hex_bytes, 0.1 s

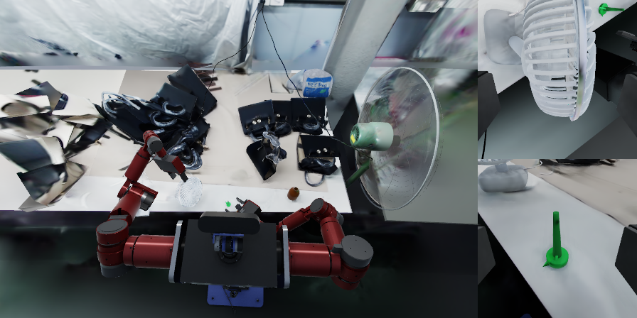R -34 1356 416, -66 42 62, 68 0 73, 78. L -312 1191 516, 33 88 -34, 81 -45 -38, 78. Camera 1424, 0 89 46, 100 0 0

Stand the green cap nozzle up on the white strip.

80080080080080080014E80080080080080080001E
